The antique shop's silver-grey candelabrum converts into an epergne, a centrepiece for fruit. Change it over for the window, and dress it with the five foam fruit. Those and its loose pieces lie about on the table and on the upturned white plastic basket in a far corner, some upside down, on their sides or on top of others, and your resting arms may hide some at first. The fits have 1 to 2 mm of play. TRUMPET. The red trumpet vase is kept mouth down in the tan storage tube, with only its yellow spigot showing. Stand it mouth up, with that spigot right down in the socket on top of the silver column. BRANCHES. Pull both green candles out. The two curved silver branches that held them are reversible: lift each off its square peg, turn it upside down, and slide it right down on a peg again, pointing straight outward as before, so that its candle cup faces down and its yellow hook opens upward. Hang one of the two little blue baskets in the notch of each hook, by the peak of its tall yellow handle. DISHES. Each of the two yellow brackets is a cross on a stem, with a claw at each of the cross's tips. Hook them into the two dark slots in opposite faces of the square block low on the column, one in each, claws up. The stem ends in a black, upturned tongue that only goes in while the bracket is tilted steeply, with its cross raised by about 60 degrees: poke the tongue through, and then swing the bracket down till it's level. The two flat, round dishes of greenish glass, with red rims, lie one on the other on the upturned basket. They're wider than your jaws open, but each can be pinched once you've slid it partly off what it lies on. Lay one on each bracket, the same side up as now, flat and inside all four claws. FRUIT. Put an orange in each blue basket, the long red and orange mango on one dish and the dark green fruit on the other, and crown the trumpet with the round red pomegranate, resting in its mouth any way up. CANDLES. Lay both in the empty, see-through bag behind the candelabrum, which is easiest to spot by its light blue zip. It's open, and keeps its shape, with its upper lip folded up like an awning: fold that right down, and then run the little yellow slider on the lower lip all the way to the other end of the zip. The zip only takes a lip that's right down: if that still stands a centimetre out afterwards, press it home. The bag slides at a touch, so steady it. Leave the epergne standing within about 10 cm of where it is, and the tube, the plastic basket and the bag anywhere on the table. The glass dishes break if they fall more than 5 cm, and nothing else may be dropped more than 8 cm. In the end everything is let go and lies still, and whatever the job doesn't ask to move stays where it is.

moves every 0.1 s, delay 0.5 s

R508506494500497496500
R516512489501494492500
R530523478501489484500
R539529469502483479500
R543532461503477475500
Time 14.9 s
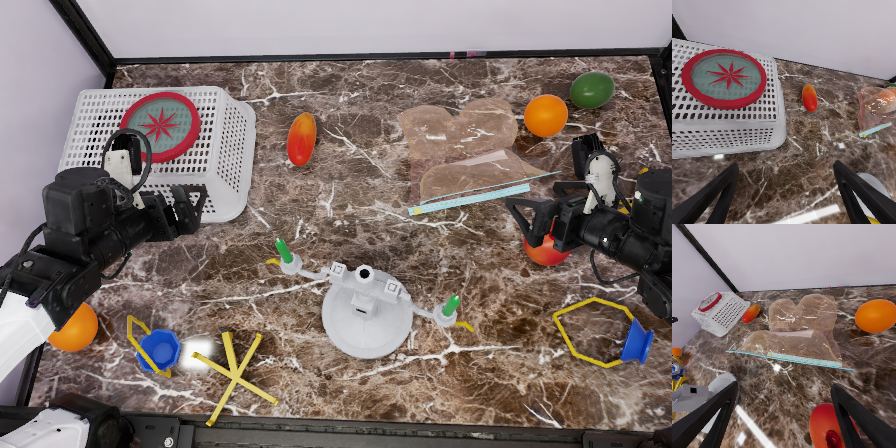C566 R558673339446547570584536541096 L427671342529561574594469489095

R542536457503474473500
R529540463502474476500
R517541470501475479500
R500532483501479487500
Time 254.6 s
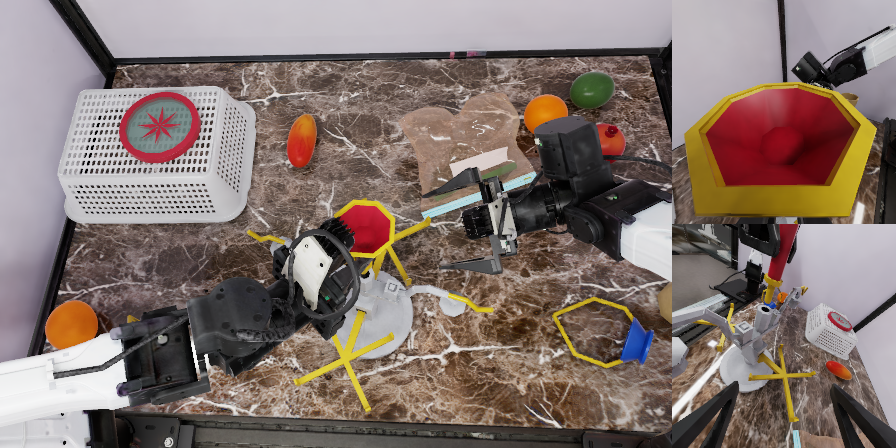C566 R521665322406533492479463591094 L498644307575524562564502423016

R500498501
hold
hold
hold
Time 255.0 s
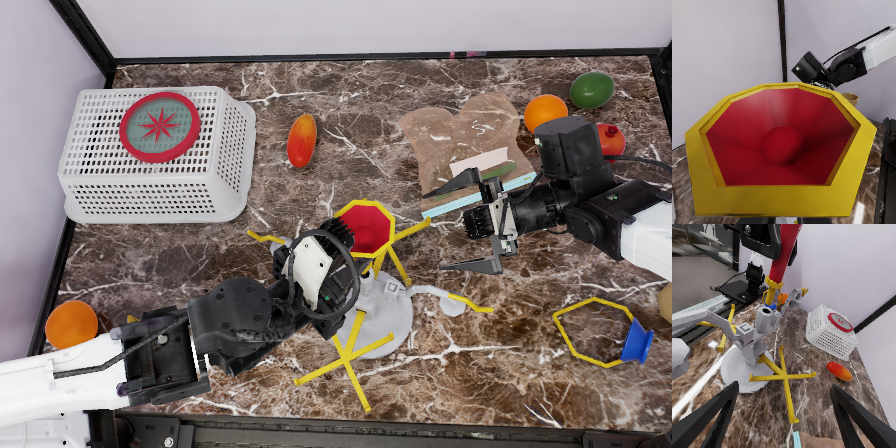C566 R521665321406532491479463591094 L498644307575524562564502423016

hold
L501502500
L503505501
L503505501
L503505501
L503505501
L503505501
L502506501
L502506501
L502505501
L501503500
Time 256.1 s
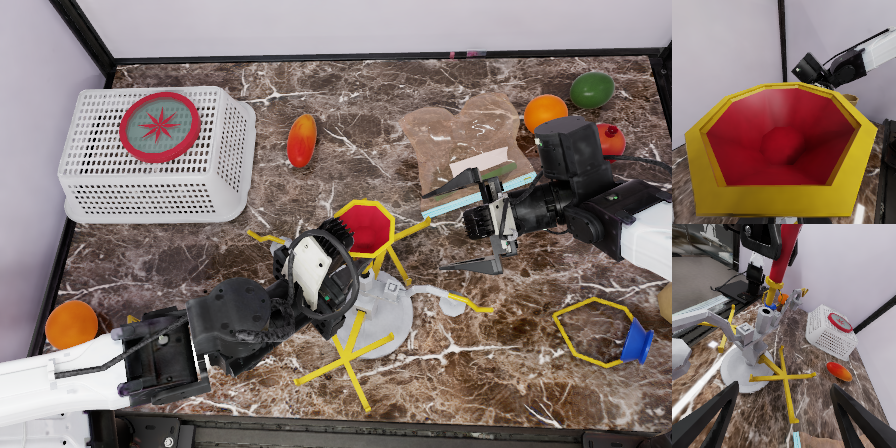C566 R521665321406532491479463591094 L499644307575523562564502423016

hold
hold
hold
L500503500
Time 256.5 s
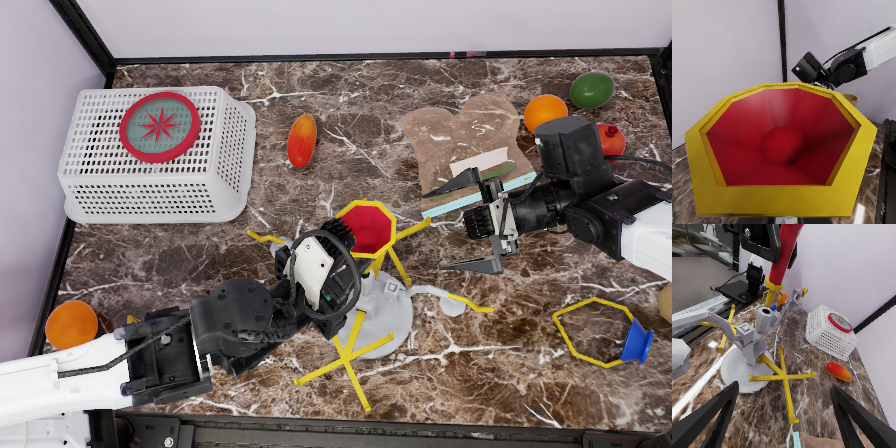C566 R521665321406532491479463591094 L499644307575524562564502423016

L500506500
L500506500
L500506500
L501506500
L501506500
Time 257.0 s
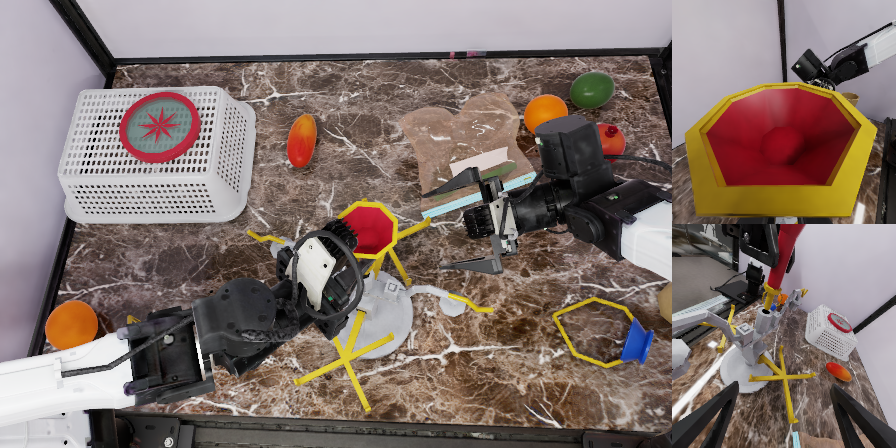C566 R521664321406532491479463591094 L499645307575524562564502423016

L501504500
hold
hold
hold
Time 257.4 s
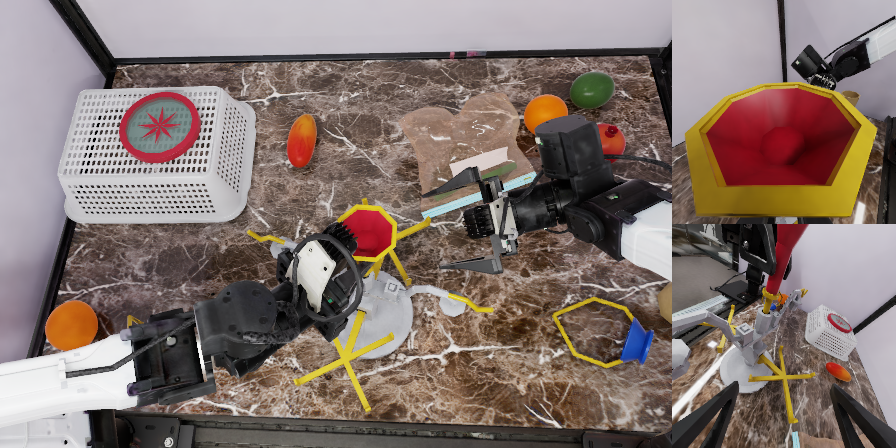C566 R521664321406532491479463591094 L499647307574524562564502423016

L500504500
L500508500
L500512500499500500490
L501512500
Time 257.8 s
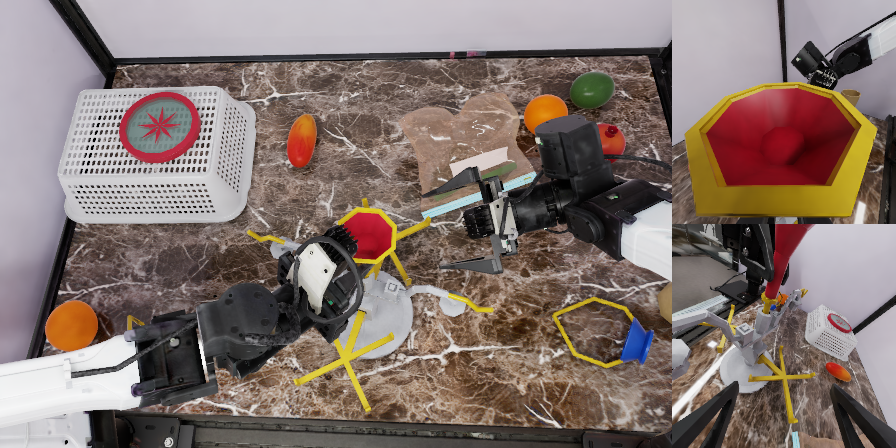C566 R521664321406532491479463590094 L499649307574525562564503423016

L501509500
L500508500499500501490
L500508500
L500509500
L500509500
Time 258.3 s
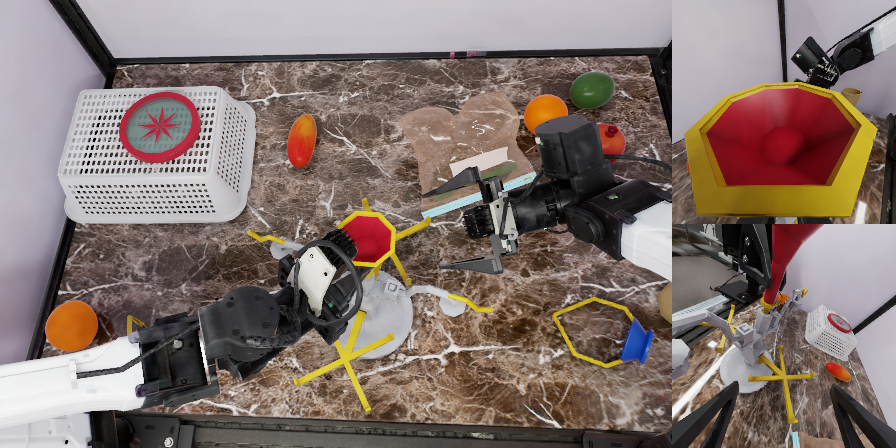C566 R521664321406532491479463590094 L499651307574525562564503423016

L500507500
L500505499
L500505499
L500505500
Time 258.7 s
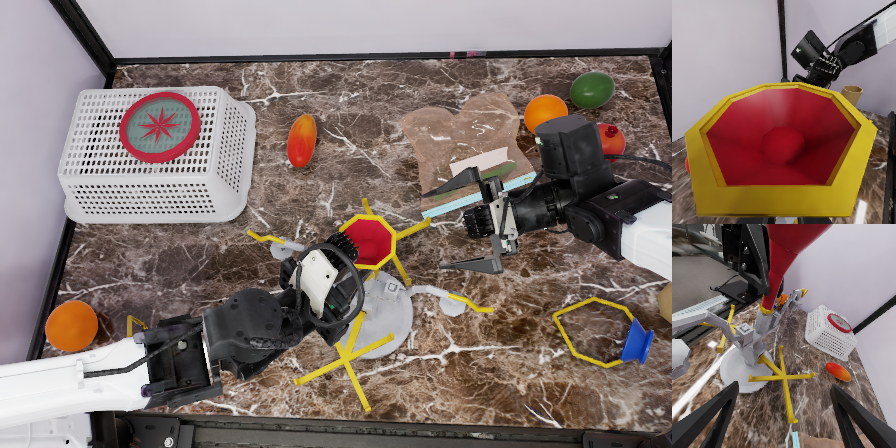C566 R521664321406532491479463590094 L499653307574525562564503423016

L500505500
L500505499
L500505499
L500505500
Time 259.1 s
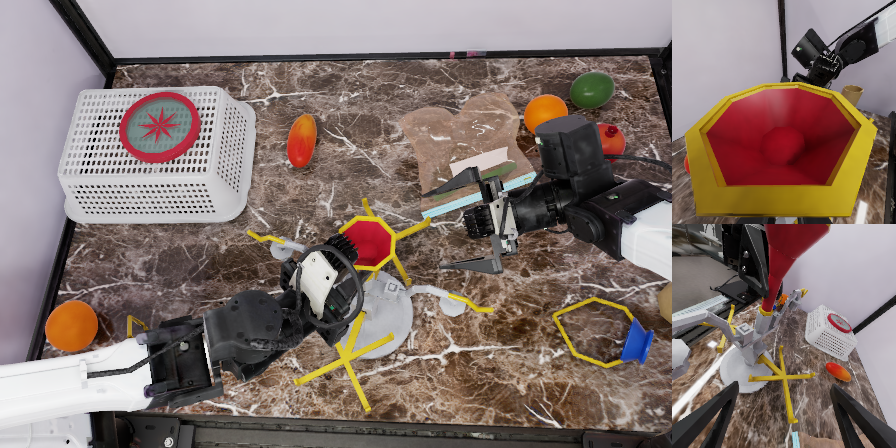C566 R521664321406532491479463590094 L499654307574525562564503423016

L500503499499500501525
L499502499500500500525
L499501500500500500522
L499501499
L499502499
L499502499
L499502499
L499503499
L499503499
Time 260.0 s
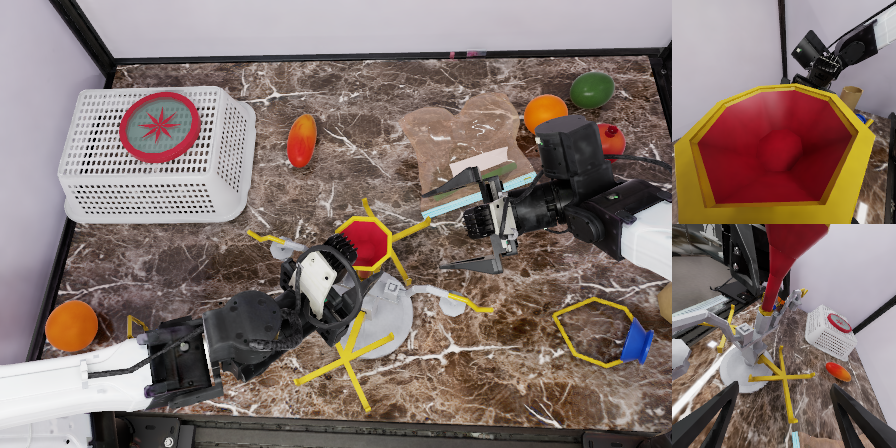C566 R521664321406532491479463590094 L499654307574524562564502423039

L498503499
L499503499
L499502500
hold
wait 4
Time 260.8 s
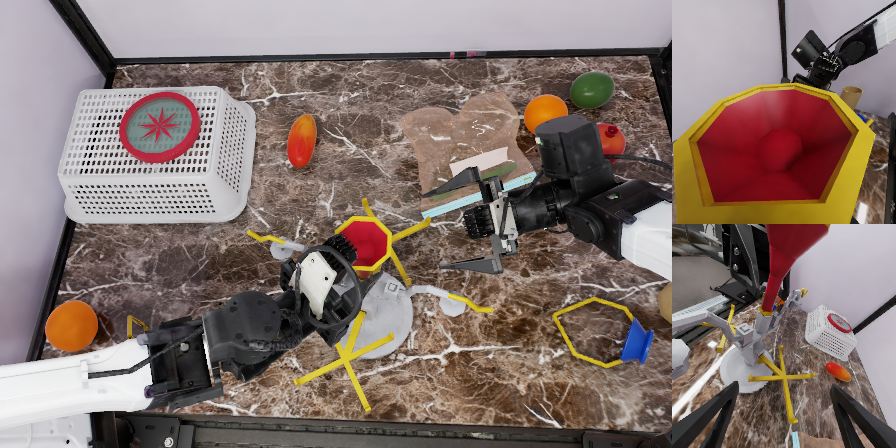C566 R521664321406532491479463590094 L499654307574524562564502423039

hold
L500498500
L500498500
L500497500
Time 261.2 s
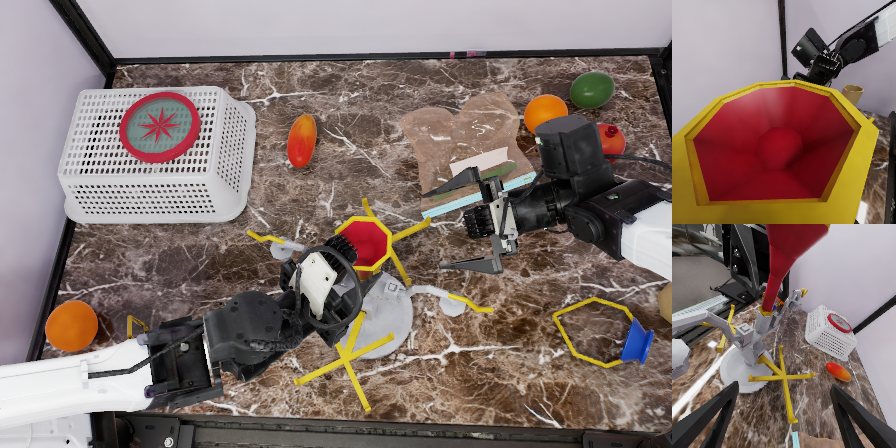C566 R521664321406532491479463590094 L499655307574525562564503423039

R508497500498506499500 L493495493
R516494500496513499500 L485493487
R531489500491525499500 L479492481
R542491501486534498500 L475492479
R548492505482541497500 L475489491503497506500
R550493510480545497500 L475488502505495512500
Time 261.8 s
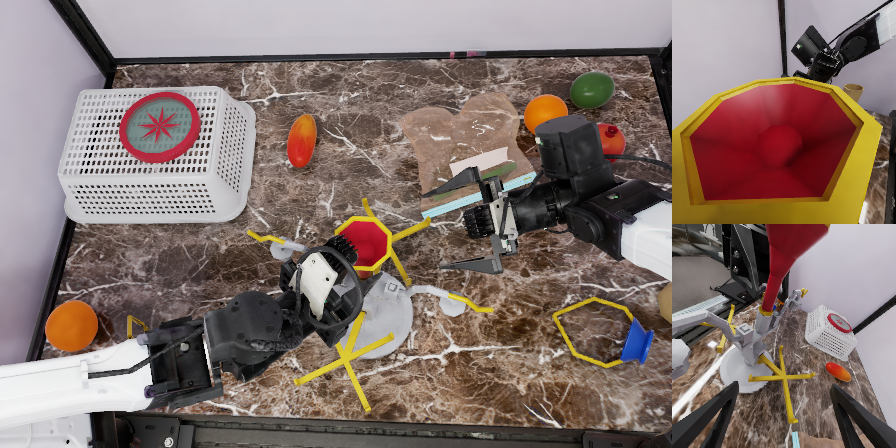C566 R521664321406532491479463590094 L498655307574525562564503423039

R551497511477547497500 L463485525509492520500
R553503512475548497500 L452477543513491526500
R555509511472548497500 L441474558516490532500
R558515511471549497500 L439478561515492536500
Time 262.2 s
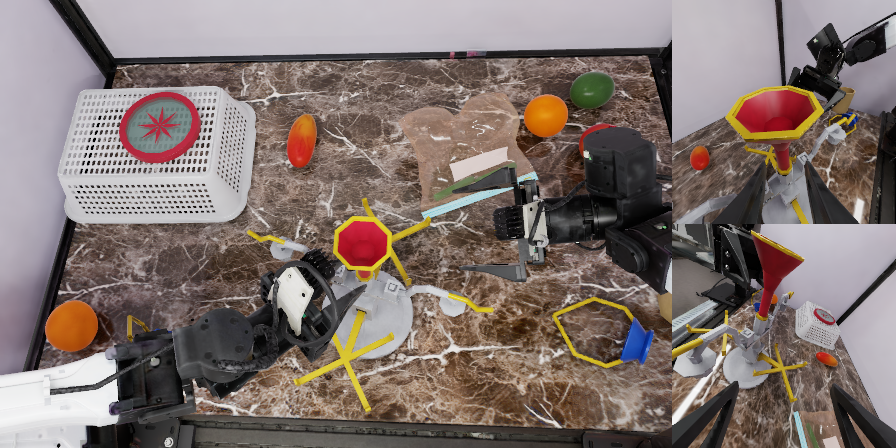C566 R530657319405530509498465594094 L493650301576523561562503422039

R560517510470549497500 L453493563512496541500
R562512510471550497500 L465506567509499543500
R563504510473550497500 L474517572506501542500
R565501508475551497500 L476523573504503541500
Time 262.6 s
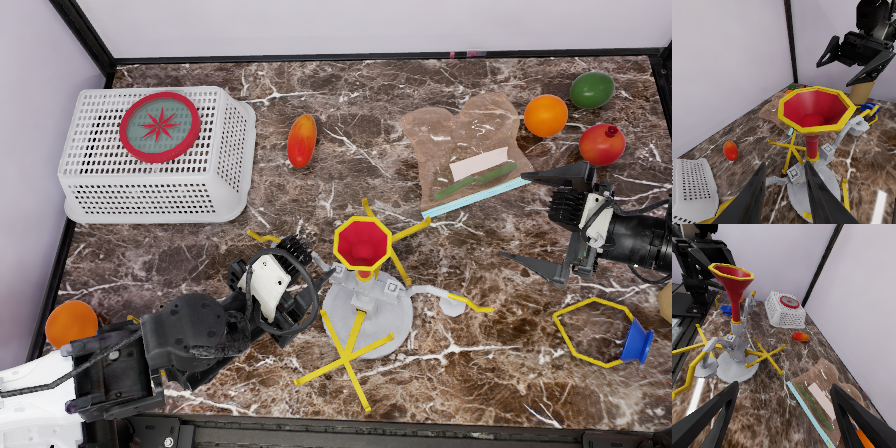C566 R544645319415530543536474590094 L482645309566528570568518429039

R558506507478545497500 L470522571503504537500
R551511505480539497500 L467516570503504533500
R536516504485528497500 L461514567502505530500
R525515504489519497500 L458515566500505528500
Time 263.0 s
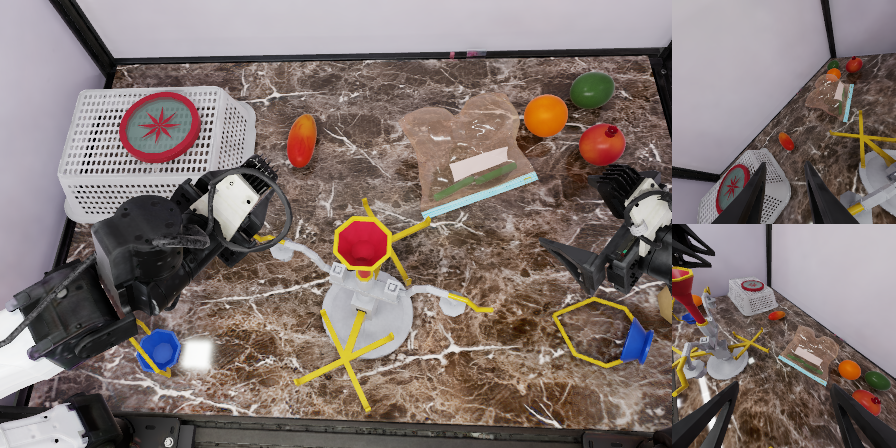C566 R559643319438541567570491571094 L465639332545536581565549442039

R516514504493512497500 L453518562499505527500
R511511504495508497500 L450520559498506526500
R509508506497507498500 L446523554496506524500
R508506506498506498500 L443524551496506523500
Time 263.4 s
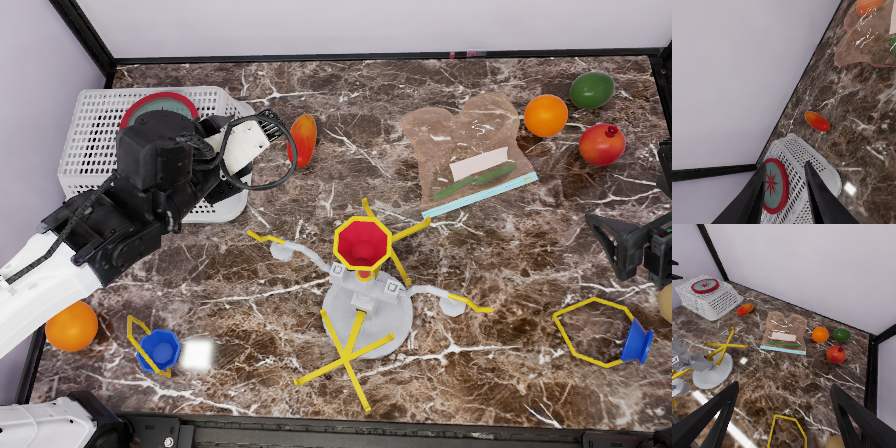C566 R573638319464552578590500543094 L454647356527549583545570444039

R506505506498505498500 L439525547495507521500
R504504504499504499500 L437527543494507520500
R502502503 L443531537494507517500
L450535533495507515500
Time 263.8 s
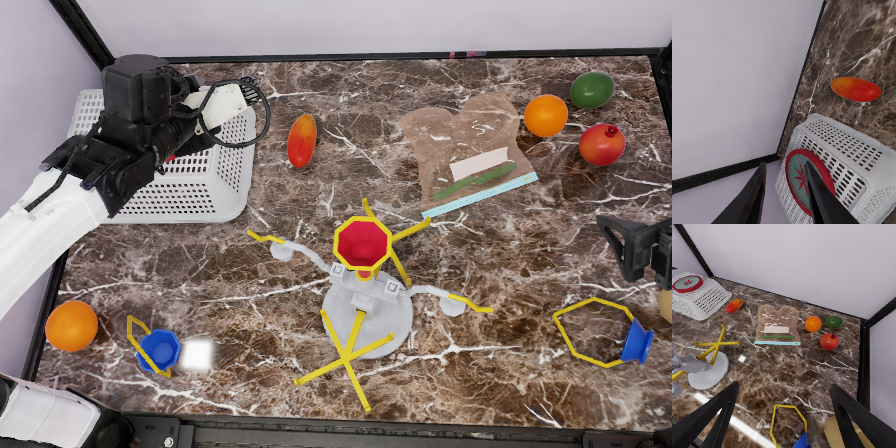C566 R576640318470556577594501535094 L438654376513555582526578443039

L472533522497507510500
R498499500 L490526518499507506500
R498499500 L501510514503506502500
R498500500 L504502511503505500500
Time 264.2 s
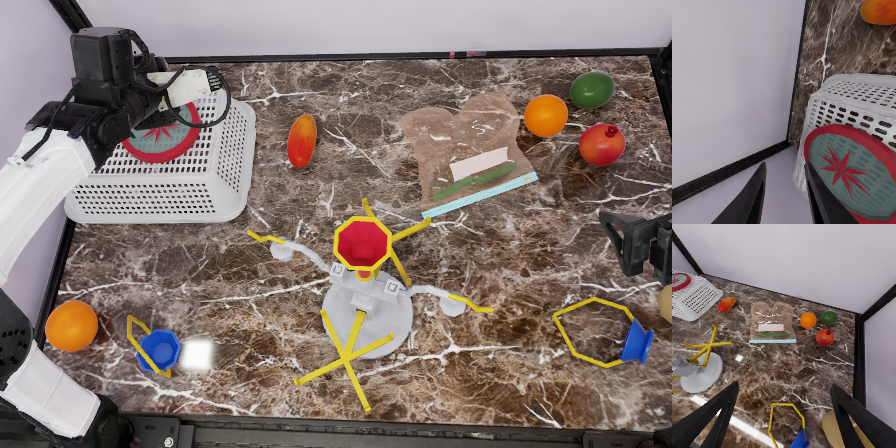C566 R578642319475558577595500530094 L417662391502561579510579439039

L503501508503504500500
L502503507502503499500
L502504506501503499500
L502505506
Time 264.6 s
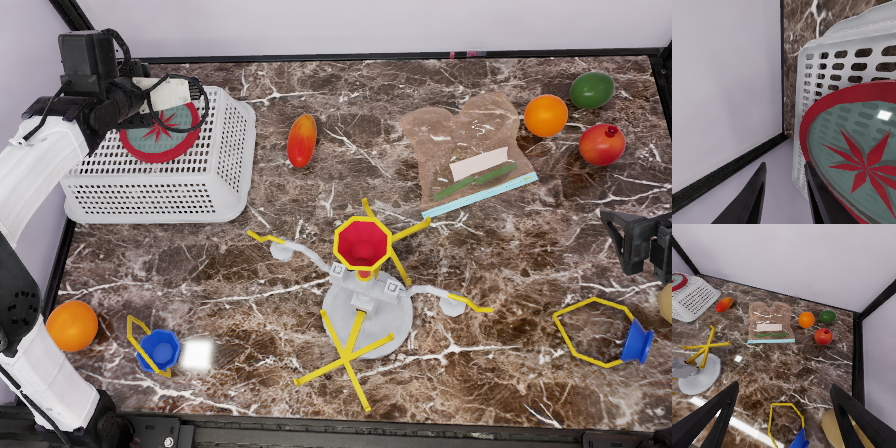C566 R578642319476558578596500529094 L406673396497566575501575434039

L502505505
L501503504
L500499502
L500495502
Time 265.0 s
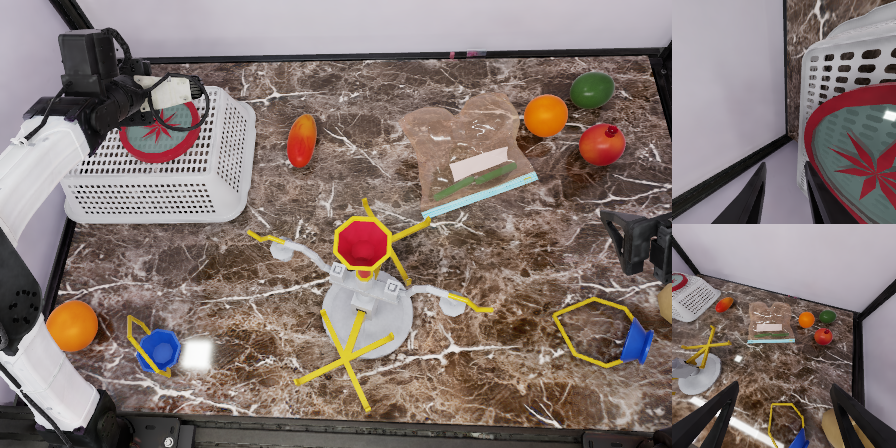C566 R578642319476558578596500529094 L407672397498564576499576435039

L499495501
L498495501
R500502499 L498496501
R500502499 L498496501
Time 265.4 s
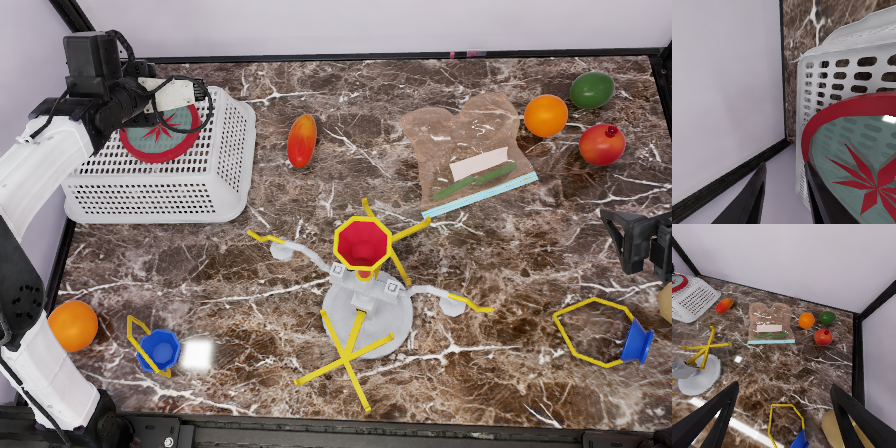C566 R578642320476558578596500529094 L408674398501565576498576435039

R500502499 L499496501
R500502500 L499496501
R500502500 L499498500
hold
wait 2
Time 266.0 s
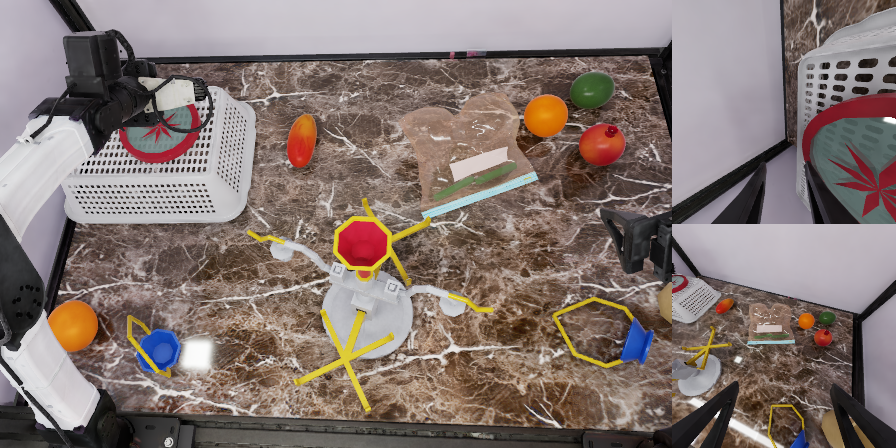C566 R578642320476558578596500529094 L408674398501565576498576435039

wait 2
L502508507500499500461
L504515515500499500461
L504523517500499501478
L504530515
L502529507
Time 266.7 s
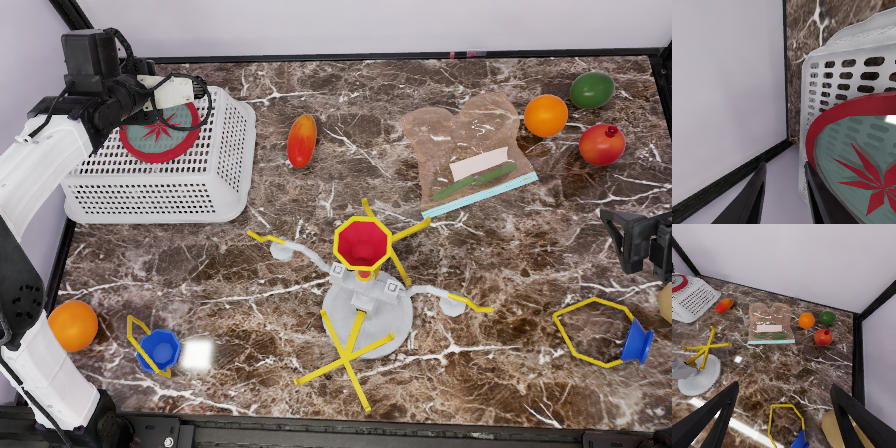C566 R578642320476558578596500529094 L408673399501564577498577436039

L502525502499499500500
L502525497497500500500
L502530494494500500500
L502529492494500501500
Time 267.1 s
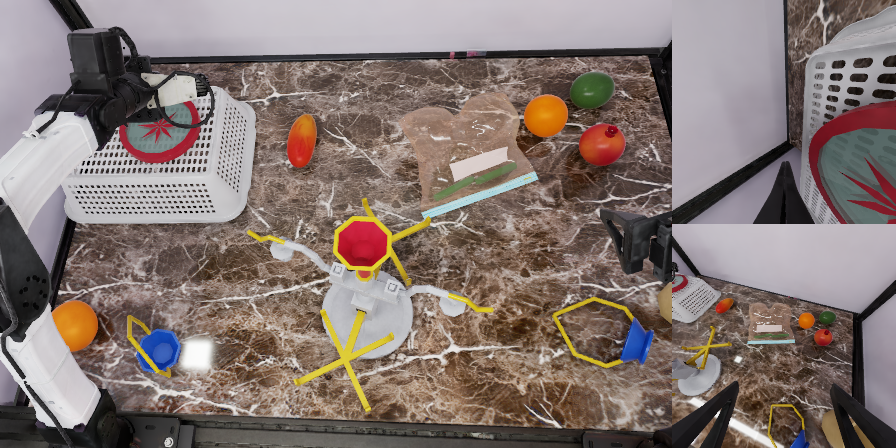C566 R578642320476558578596500529094 L408677402501564577498577436000

L502526491494499501500
L502522486495499501500
L502519481496499501500
L502517476496499501500
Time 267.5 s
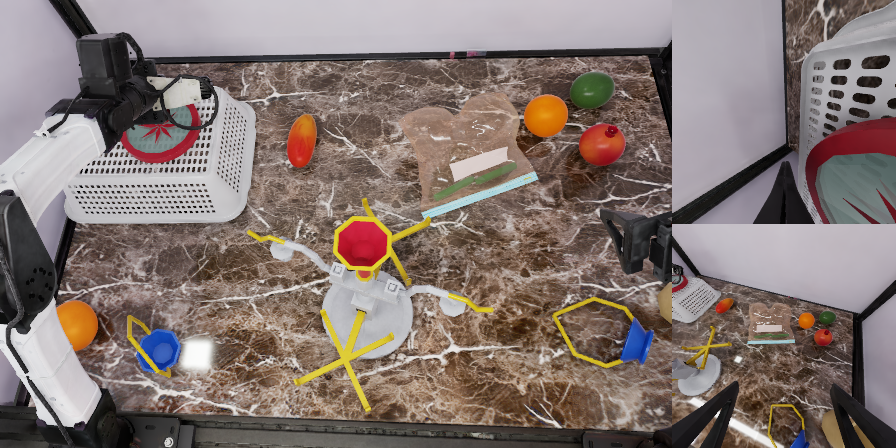C566 R578642320476558578596500529094 L408680404501563577498577437000

L502516470494500501500
L503517466492500500500
L503517466492500500500
L503518471492500501500
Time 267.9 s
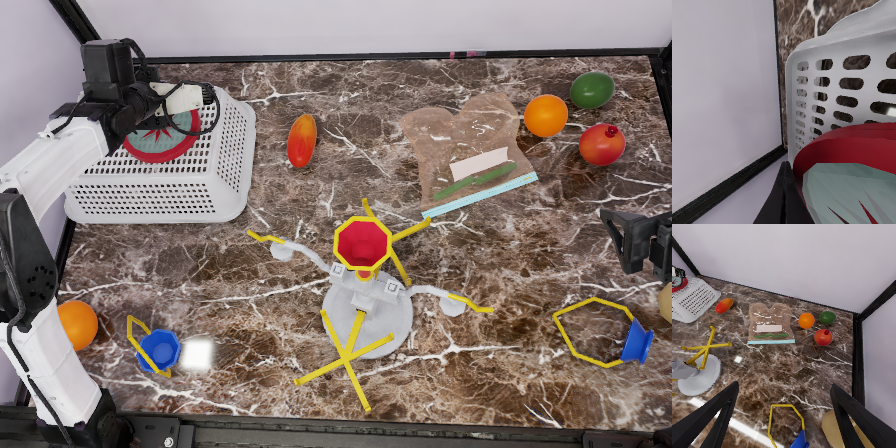C566 R578642320476558578596500529094 L408683403501564576498576436000

L503518473492499501500
L503519474492499501500
L503519472492499501500
L504519474491500500500
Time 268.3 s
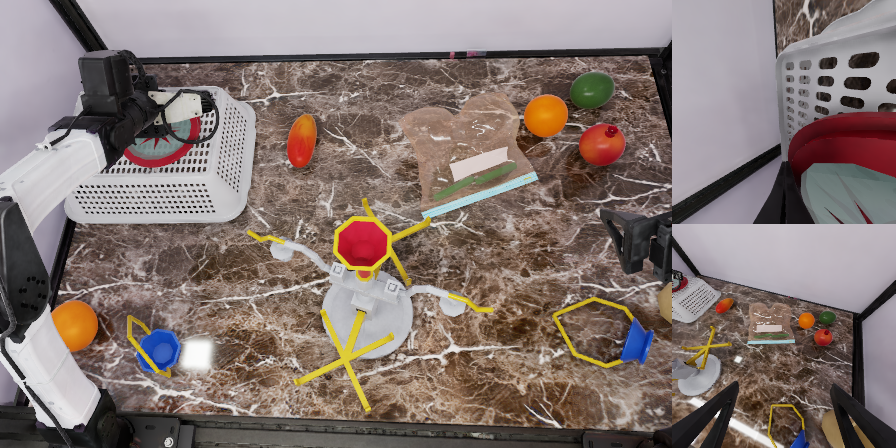C566 R578642320476558578596500529094 L408683399501563578498578437000

L504519475491500500500
L504519475491500500500
L504520473491500501500
L504520472491499501500
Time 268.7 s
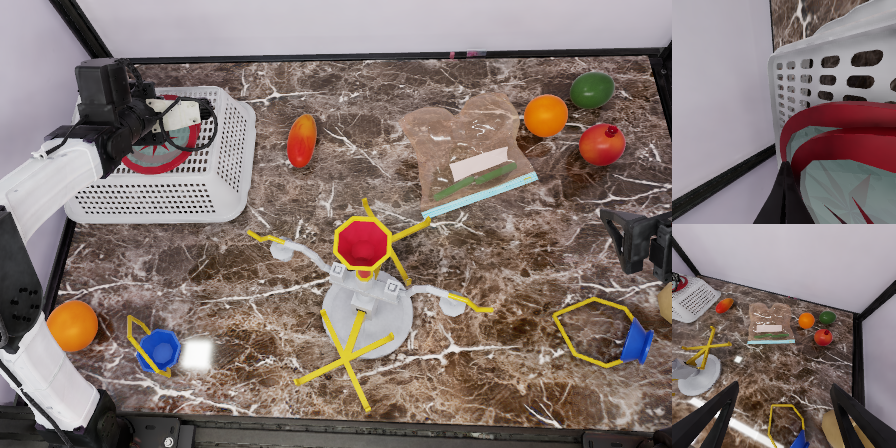C566 R578642320476558578596500529094 L408683395501563578498578437000

L504520475491499501500
L504520478491499501500
L505520481491500500500
L505521481491500500500
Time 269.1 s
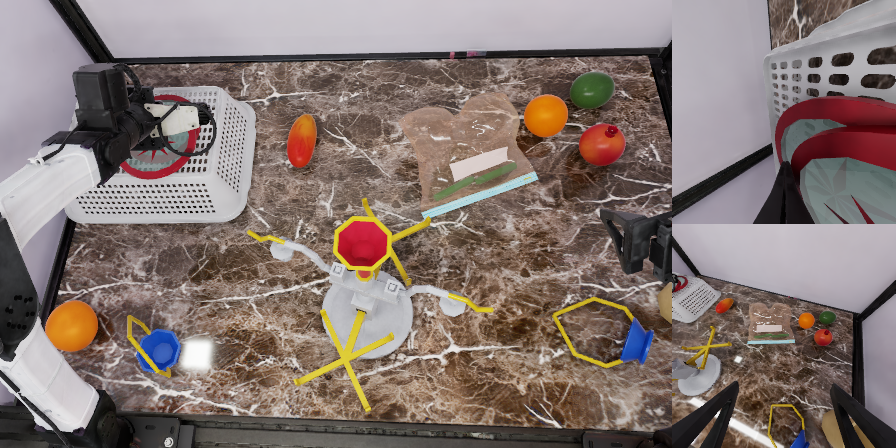C566 R578642320476558578596500529094 L408683393501563578498578437000

L505520481491500500500
L504520481491500501500
L504520482491500500500
L503519485492500500500
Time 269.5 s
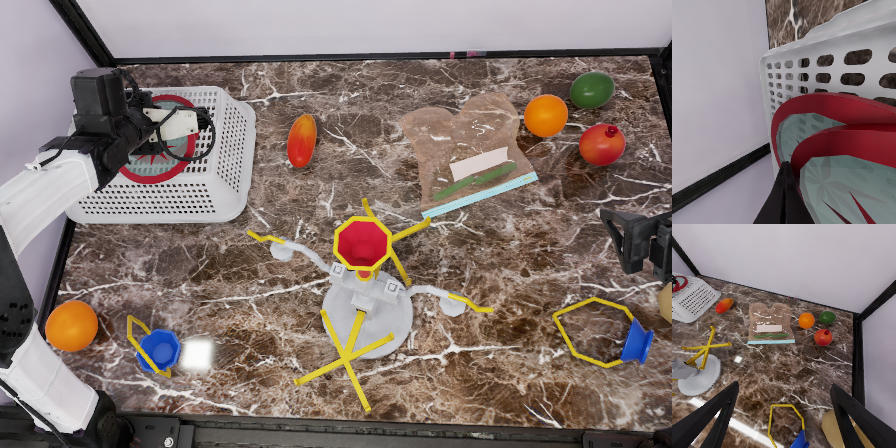C566 R578642320476558578596500529094 L407683391501563577498577437000

L502519487492499500500
L502518489493500500500
L502518490493500500500
L501517491493500500500
L501517491493500500500
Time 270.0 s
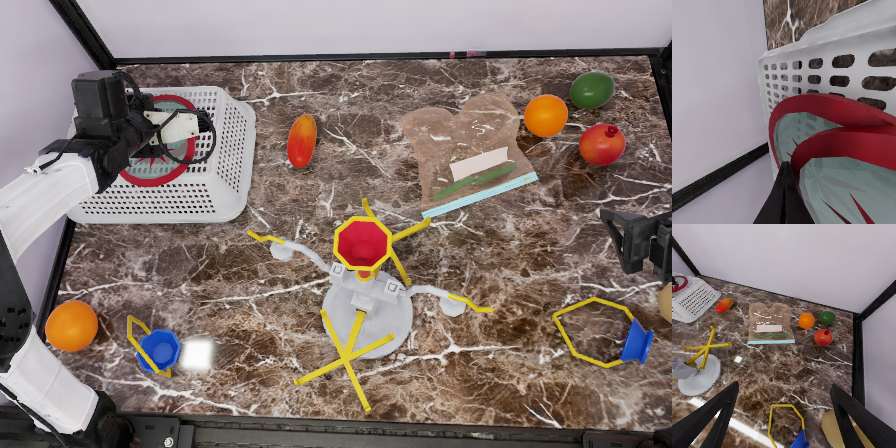C566 R578642320476558578596500529094 L408683389500563577497577437000

L501509495495500500500
L500501499496500500500
L500493502497500500500
L499485505
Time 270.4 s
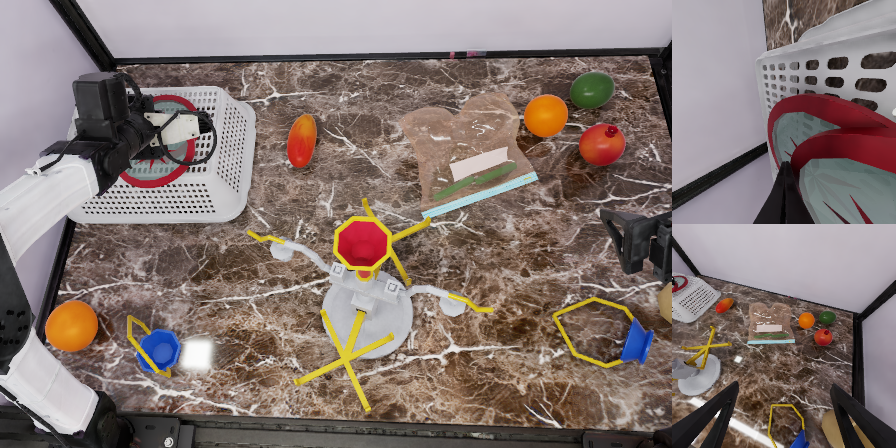C566 R578642320476558578596500529094 L408683389500564577498577436000

L499478509500500500500
L498471514504500500500
L499472516506500500500
L499473518508500500500
L499473519510500500500
L499473520510500500500
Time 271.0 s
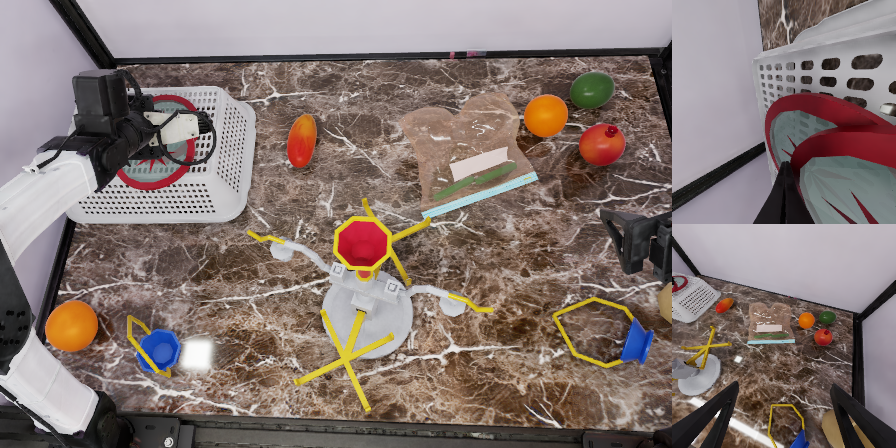C566 R578642320476558578596500529094 L408683387499567574498574433000

L499473520511500499500
L499473521511500499500
L499475520511500500500
L499478518510500500500
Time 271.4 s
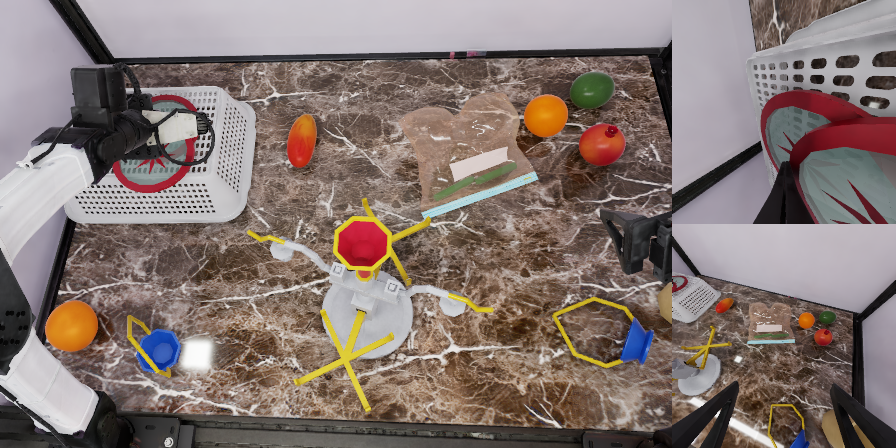C566 R578642320476558578596500529094 L408682386499571570497570429000

L499484514508500500500
L498490510506500500500
L499494506504501500500
L499497503
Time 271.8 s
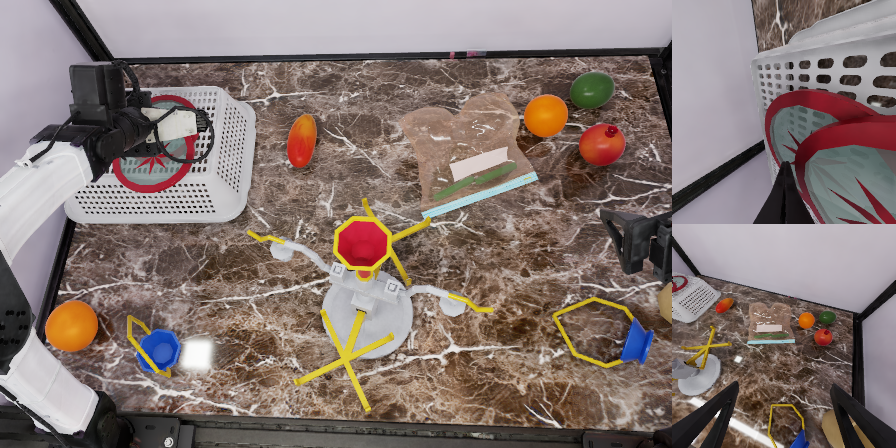C566 R578642320476558578596500529094 L408681387499570571497571430000

hold
hold
L500502498
L500502498
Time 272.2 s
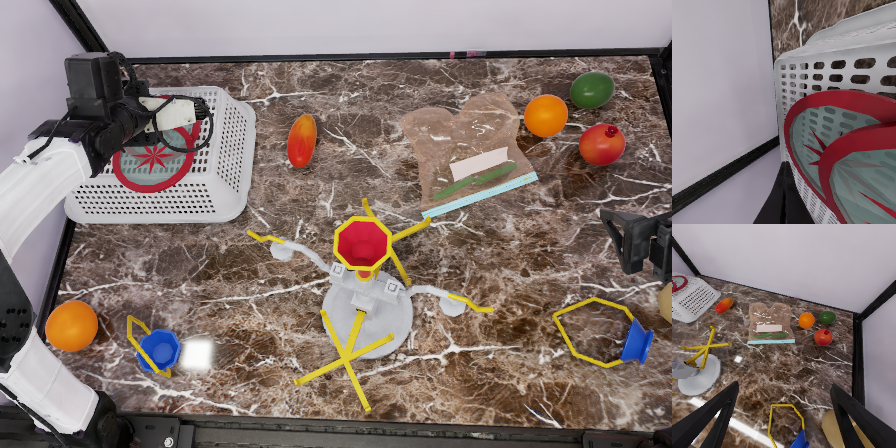C566 R578642320476558578596500529094 L408677391499566576498576434000

L500502498
L500502498
L499502498
L499502498
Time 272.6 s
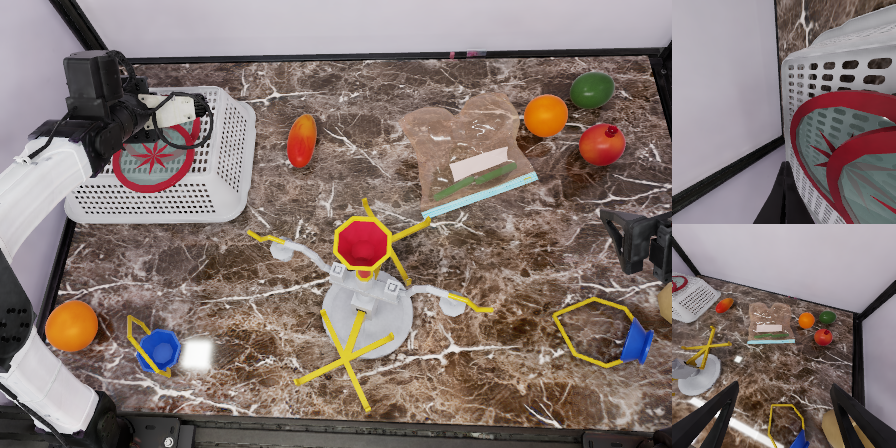C566 R578642320476558578596500529094 L408675392500564577498577436000

L499502498
L499502498
L499502498
L499502498
